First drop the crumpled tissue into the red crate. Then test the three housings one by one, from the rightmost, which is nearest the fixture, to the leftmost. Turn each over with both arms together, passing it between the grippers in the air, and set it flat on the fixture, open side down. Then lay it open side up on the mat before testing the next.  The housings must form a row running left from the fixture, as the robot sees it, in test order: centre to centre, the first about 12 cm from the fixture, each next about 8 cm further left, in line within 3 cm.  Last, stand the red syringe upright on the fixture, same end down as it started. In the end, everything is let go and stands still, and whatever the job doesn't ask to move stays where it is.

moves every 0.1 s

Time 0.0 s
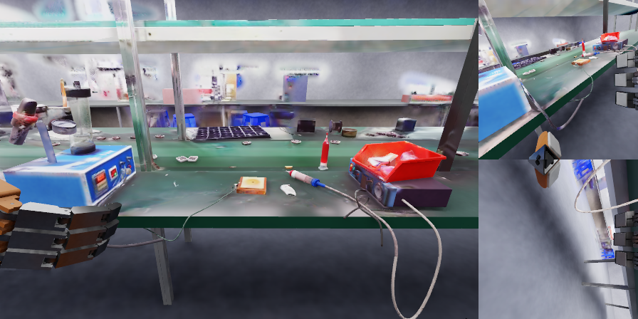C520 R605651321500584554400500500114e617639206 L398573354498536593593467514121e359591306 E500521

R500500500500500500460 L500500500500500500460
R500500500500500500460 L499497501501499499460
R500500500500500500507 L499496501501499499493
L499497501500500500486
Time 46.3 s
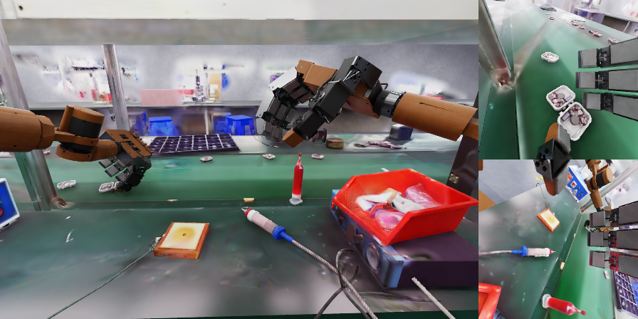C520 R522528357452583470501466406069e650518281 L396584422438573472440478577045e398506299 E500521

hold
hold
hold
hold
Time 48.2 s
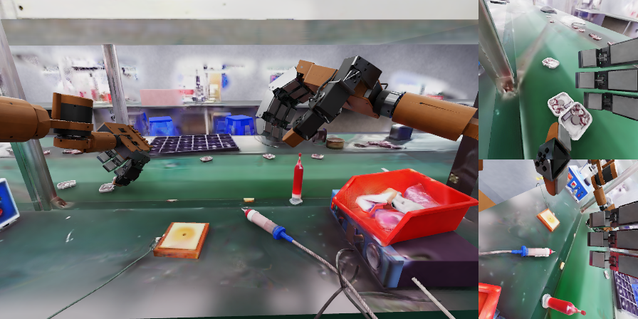C520 R522528357452583470501466406069e650518281 L396578422437572472440478577044e401504297 E500521

L501489500
L501488500
L502489500
L502495500
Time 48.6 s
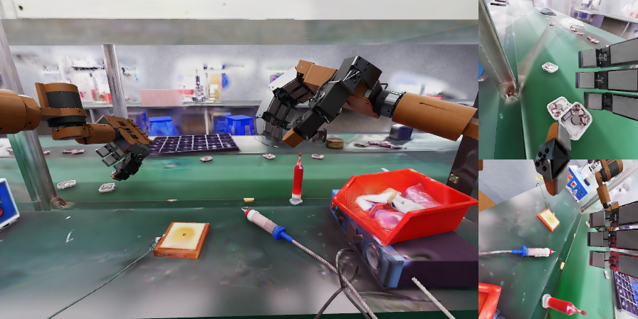C520 R522528357452583470501466406069e650518281 L396574422437573472440478577044e397503296 E500521

hold
hold
hold
L502501499500500498500e502499498
L510504494499498492500e499498497
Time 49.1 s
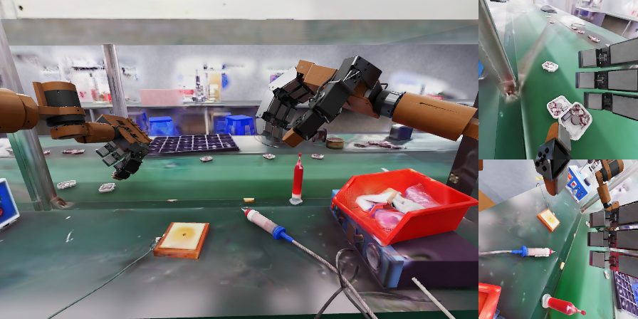C520 R522528357452583470501466406069e650518281 L397574421440575471439481577044e397503296 E500521

L520506488498495484500e494496496
L531507483497493477500e490495494
L540504479495491472500e488494493
L549500475494490468500e486493491
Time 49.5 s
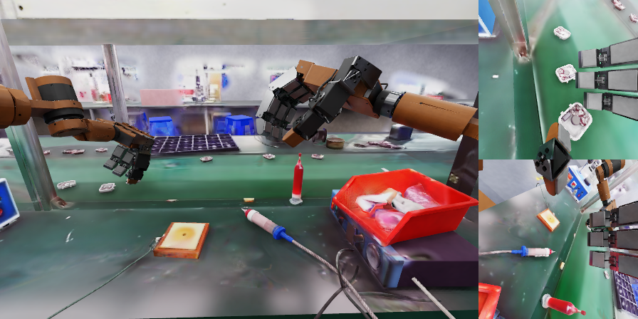C520 R522528357452583470501466406069e650518281 L413576413476589461428511569045e393500293 E500521

L557494472493489464500e484492490
L559487470492490464500e484492489
L561479468491489463500e483492488
L559473467490489465500e483493488
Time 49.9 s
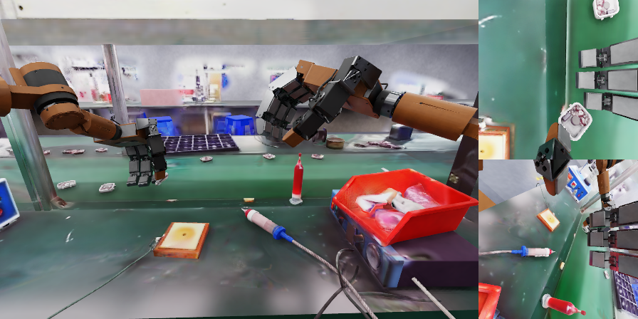C520 R522528357452583470501466406069e650518281 L439569400533581451437558552045e386497289 E500521

L553470467490491468500e485494488
L546469469490491471500e486494489
L539471472491492476500e488496490
L530475476492494481500e490497492
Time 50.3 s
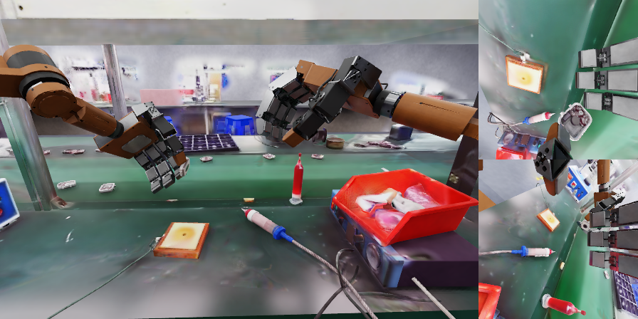C520 R522528357452583470501466406069e650518281 L457558389565555448459583537045e381495285 E500521

L521481482494496486500e493498494
L512489490496498492500e496499496
L504497497499499497500e499500499
hold
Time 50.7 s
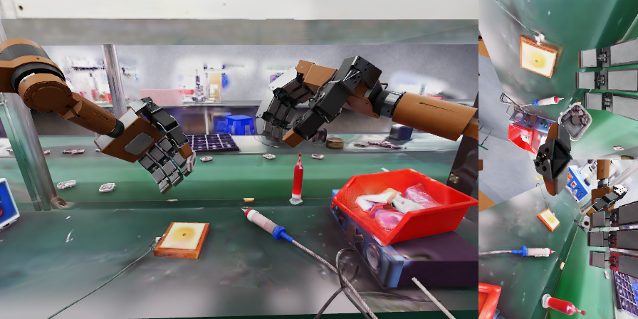C520 R522528357452583470501466406069e650518281 L463552384574542448470591530045e379494283 E500521

hold
hold
hold
L501499498499499499500e498501500
L505496493496497494500e496501499
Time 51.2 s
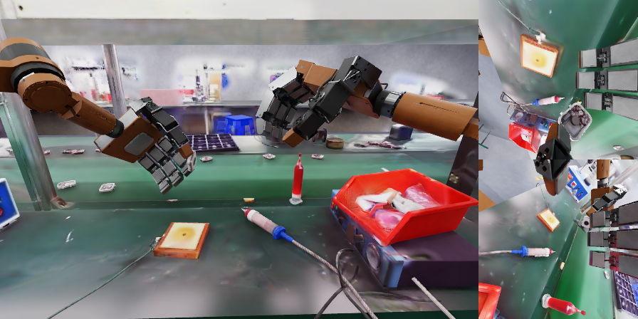C520 R522528357452583470501466406069e650518281 L464551383576540448471592528045e378494283 E500521

L509492487492494489500e493500497
L512488481488492485500e490500495
L514485476485489482500e488500493
L513484473483487480500e486500492
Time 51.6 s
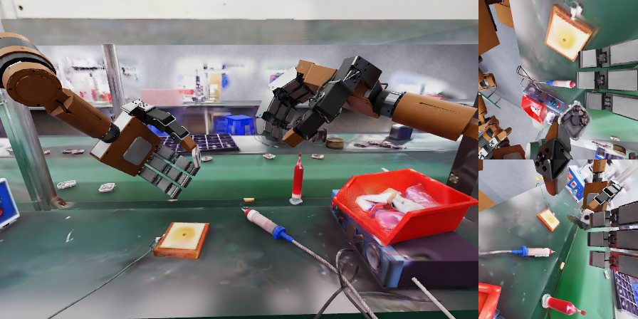C520 R522528357452583470501466406069e650518281 L469546375589510456492600506045e374494281 E500521

L511484470482487480500e485500491
L509485468481486481500e484501490
L505487468481486483500e485501491
L502490469481486485500e485501491
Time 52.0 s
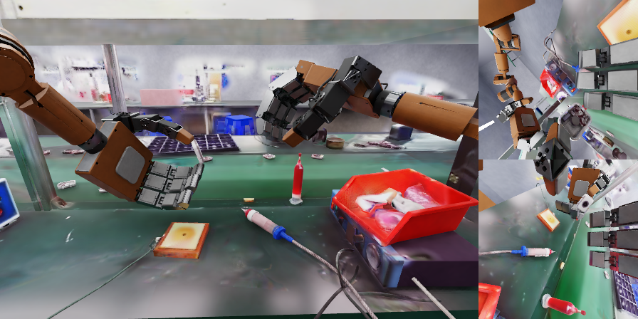C520 R522528357452583470501466406069e650518281 L472540363594478476519597483045e368494277 E500521

L499494470482487488500e487502492
L497497472484489491500e488502493
L496499477487491493500e490502494
L497500482491493496500e493501495
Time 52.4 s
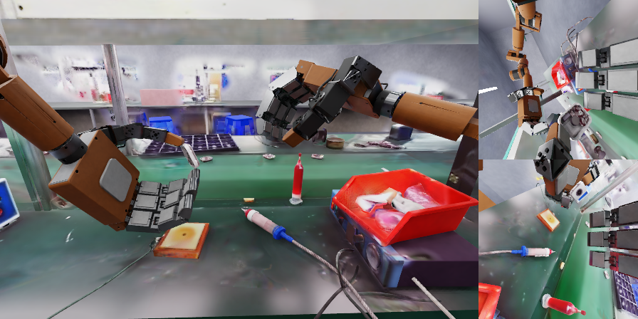C520 R522528357452583470501466406069e650518281 L471538352592460501537586465044e363495274 E500521

L498500489495496498500e496501497
L499501496e498501499
hold
hold
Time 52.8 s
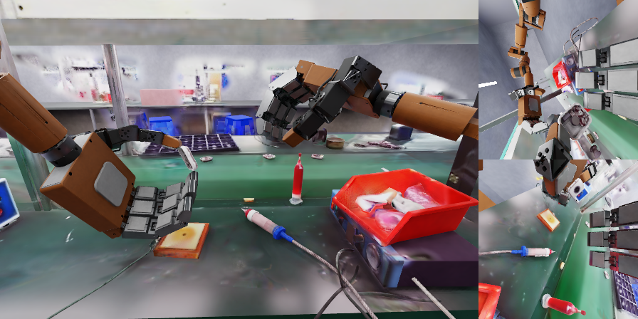C520 R522528357452583470501466406069e648519283 L471538349591459505540584463045e361495273 E500521

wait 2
R488503502499498500500e492501508
R460507504496495501500e472502528
R429514502492493504500e451507545
R411519495489491506500e438514551
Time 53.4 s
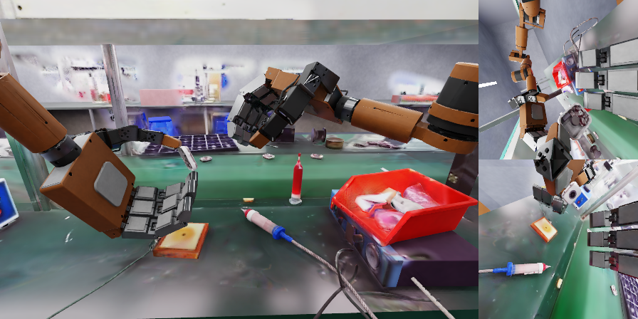C520 R501531358451578460509459409069e637520293 L471538349591459506540584463045e361495273 E500521

R415521490489491505500e439520544
R442516489491493504500e457517528
R476507494496497502500e483508510
R496503499
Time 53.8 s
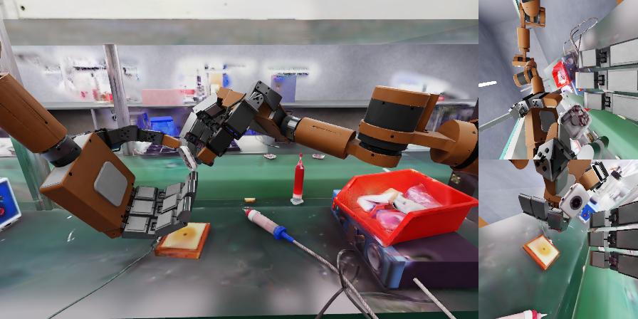C520 R481537355452570448518450415069e621526305 L471538349591459506540584463045e361495273 E500521

hold
hold
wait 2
R494503499499498500500e495500501
R485508498497495500500e486502505
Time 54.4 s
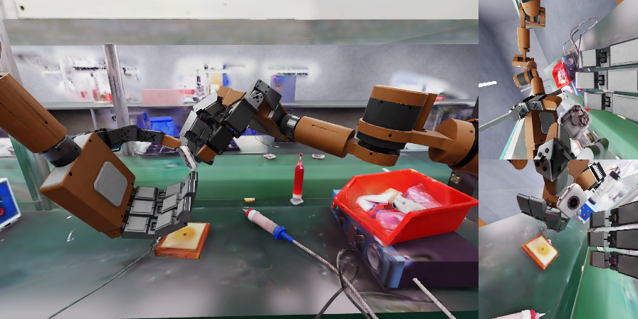C520 R481536356451570448519450415069e621526305 L471538349591459506540584463045e361495273 E500521

R484510498497495500500e485503506
R491505498498497500500e492502503
R498502500
hold
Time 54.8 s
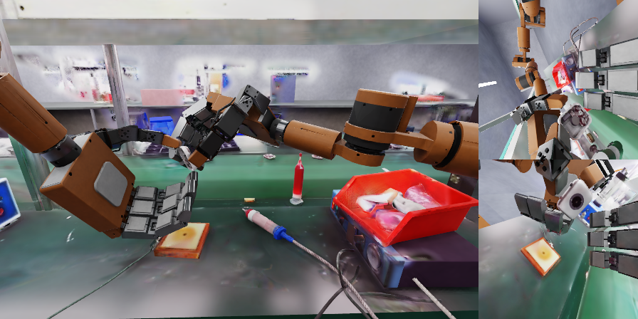C520 R476539355455569443523448418069e617526306 L471538349591459506540584463045e361495273 E500521

hold
hold
hold
R500500500500500500469
R500501499500500500469
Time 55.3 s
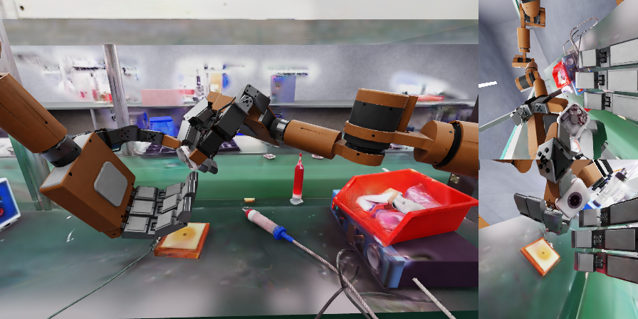C520 R476538355454569443523448418037e617526306 L471538349591459506540584463045e361495273 E500521

hold
hold
hold
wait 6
L500500500500500500526
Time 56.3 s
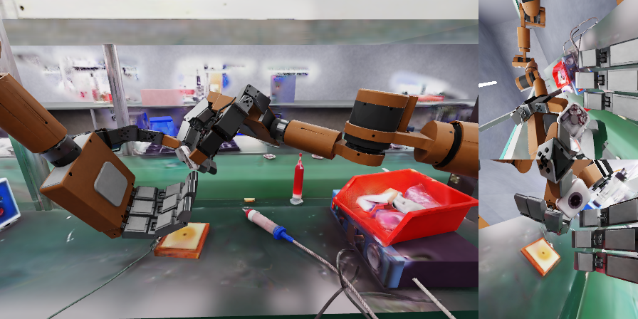C520 R477538355454569443523448418037e617526306 L471538349591459506540584463054e361495273 E500521

L500500500500500500526
L500501500500500500505
hold
hold
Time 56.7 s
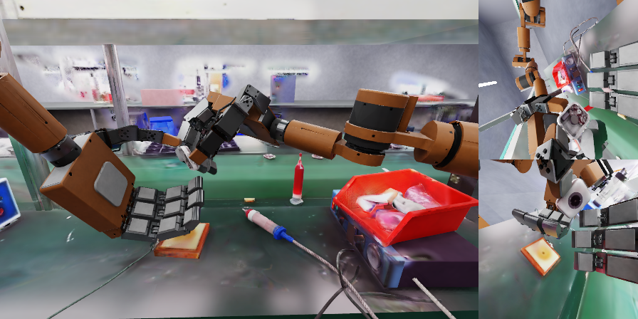C520 R477538355454569443523448418037e617526306 L471538349591459506540584463069e361495273 E500521

hold
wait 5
L492498495499501501500e494503497
L473494481498503503500e476509489
L453491464497507504500e457519480
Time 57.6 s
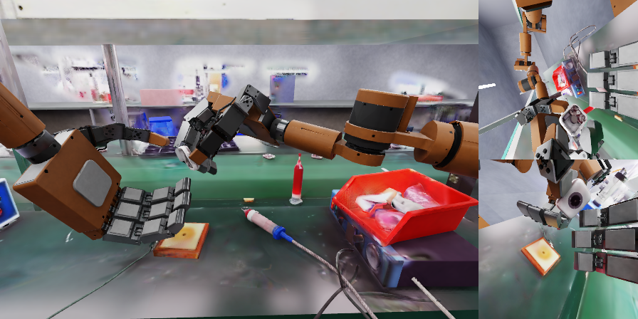C520 R477538355454569443523448418037e617526306 L463536343592462503536584460068e354498270 E500521

L441492449495510505500e448529475
L441494443495511504500e449535476
L452500448496511503500e459534482
L470502466497508502500e475524489
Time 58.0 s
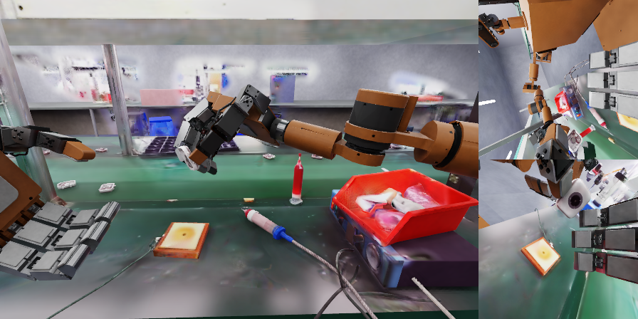C520 R476538355454569443523448418037e617526306 L441535321594468490523583449068e336510262 E500521

L488501487499503501500e491510496
L498500498
hold
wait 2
R500501501e499499500
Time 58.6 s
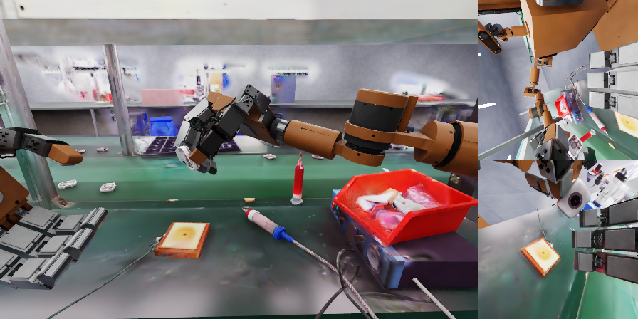C520 R477538355454569443523448418037e617526306 L439535319594468488522583448068e334512261 E500521

R498503502501501498500e497499500
R497506503503501496500e496499501
R496507503503501496500e494499501
R495510504505502495500e492499501
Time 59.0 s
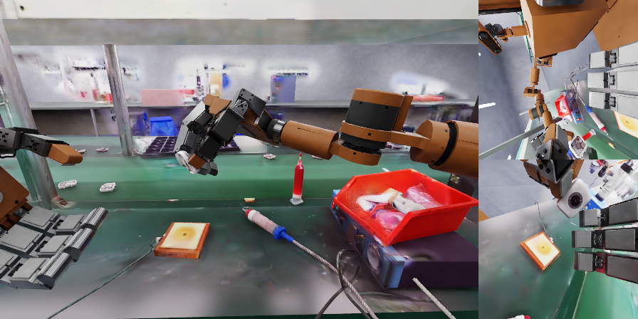C520 R475542356458574447519450415037e615526307 L439535319594468488522583448068e334512261 E500521

R493512505506502493500e490499501
R493514506506502491500e488499502
R493515505506502491500e487499501
R492516505507501490500e486498501
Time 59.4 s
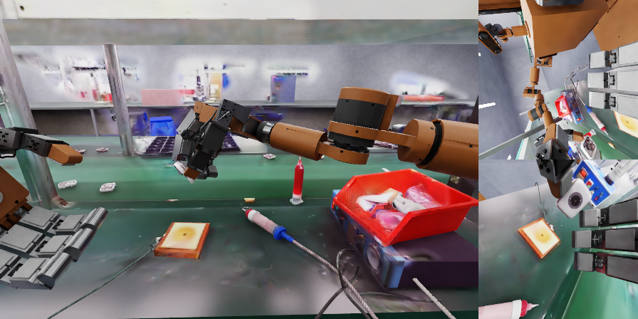C520 R473547359466583456510457410037e611525307 L439535319594468488522583448068e334512261 E500521

R493517506508501489500e484498501
R493518505508501488500e484499501
R493519505509501487500e482499501
R494519504508501487500e482499500
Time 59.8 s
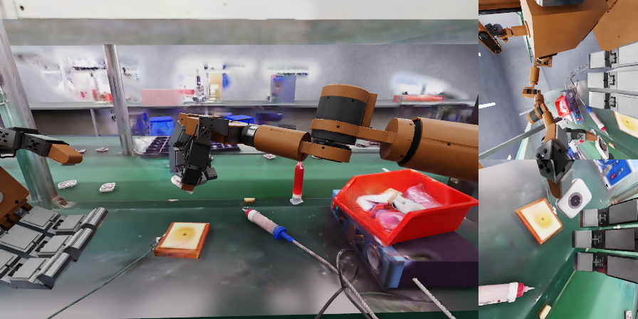C520 R470556362485594471500470405037e603525308 L439535319594468488522583448068e334512261 E500521

R495519503509501486500e482499500
R496518503508500486500e482499499
R496517502508499486500e482499499
R497515501508499486500e483499499
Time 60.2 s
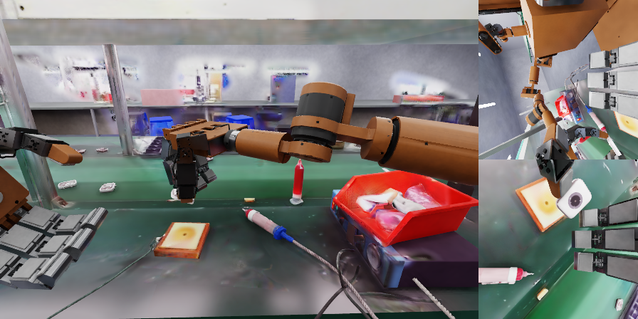C520 R469563364504598482496482402037e596524308 L439535319594468488522583448068e334512261 E500521

R498515500508498486500e483500498
R498513499507498487500e484500498
R498512499508497487500e484500498
R498511499507497488500e485500498
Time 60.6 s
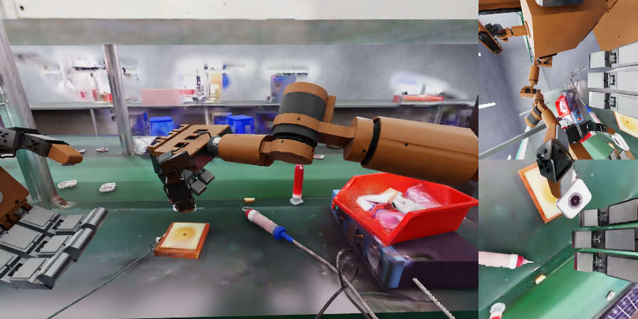C520 R469569364527596497497498400037e589524307 L439535319594468488522583448068e334512261 E500521

R498509498506497489500e486500498
R499508498505497490500e488500498
R498506498505498492500e489500498
R498505498504498493500e491500498
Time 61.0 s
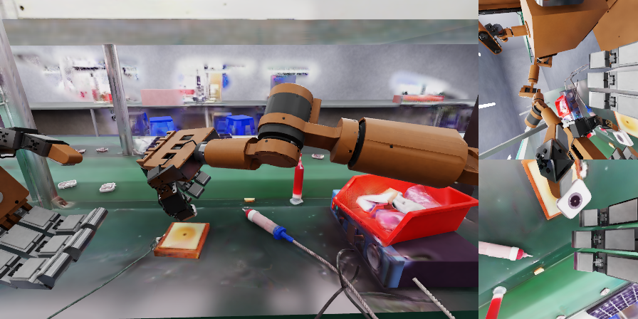C520 R469572364541591507502506400037e584524306 L439535319594468488522583448068e334512261 E500521

R499504499503498494500e493501498
R499503499502499496500e495501499
R500502499e498500499
Re500500500
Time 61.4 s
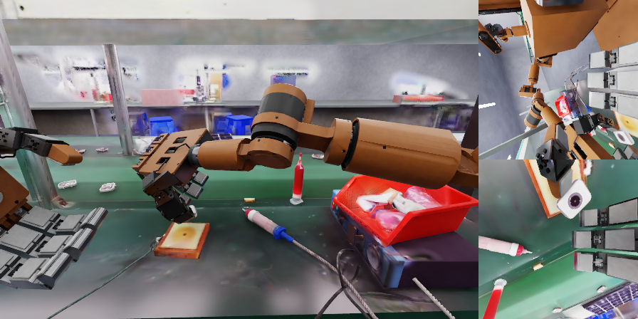C520 R468573363546588510504509401037e582524306 L439535319594468488522583448068e334512261 E500521

hold
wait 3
R500507501501499501500e502504502
R499519501501498503500e507509506
R500521501501498503500e507509506
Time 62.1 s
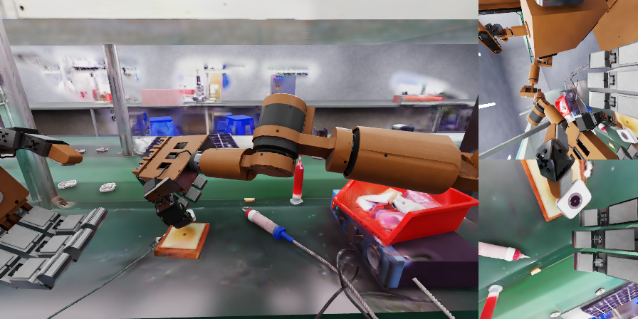C520 R468577363543590511505510401037e583525306 L439535319594468488522583448068e334512261 E500521

R501511502e503505503
R501503501
hold
hold
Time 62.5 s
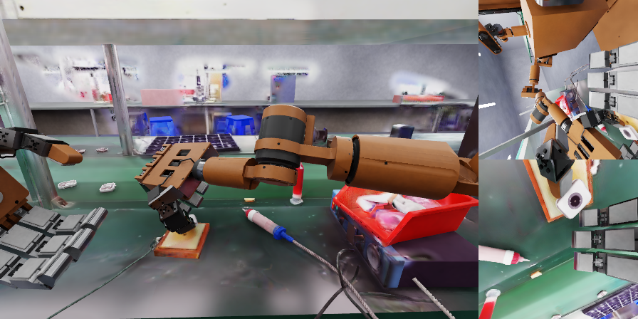C520 R468579363543590512505510401037e584527307 L439535319594468488522583448068e334512261 E500521

hold
hold
R500500500500500500525
R500500500500500500525
R500500500500500500506
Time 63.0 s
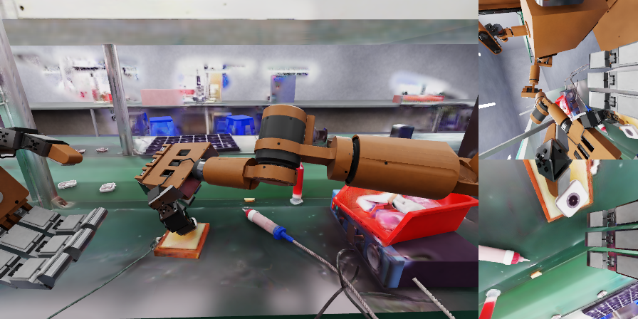C520 R468579363543590512505510401061e584527307 L439535319594468488522583448068e334512261 E500521

hold
hold
hold
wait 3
R501497499501501500500
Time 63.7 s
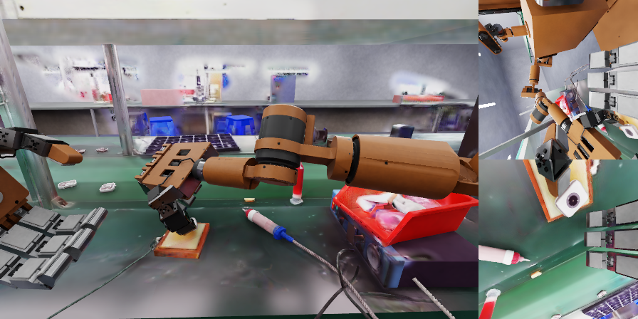C520 R468579363543590512505511401061e584526307 L439535319594468488522583448068e334512261 E500521

R502493498501503499500
R503491497501503499500
R503492497501503500500
R503492498502503500500
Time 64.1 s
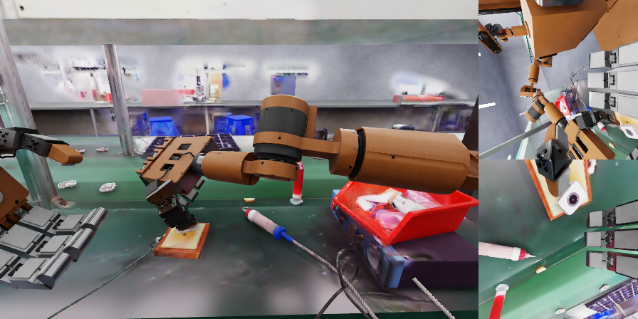C520 R470575362544589511501512401061e583524306 L439535319594468488522583448068e334512261 E500521

R503491498502502499500e500500500
R502495499e500503501
hold
hold
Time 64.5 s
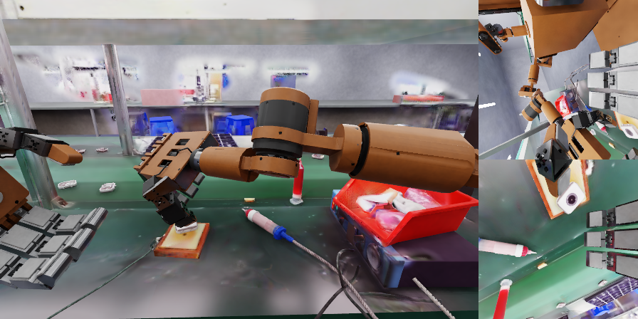C520 R470572362544589512500514401061e583523306 L439535319594468488522583448068e334512261 E500521

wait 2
R500507501e498504501
R500520504499501500500e496510504
R500523505499502499500e495512505
R500512503e497507502
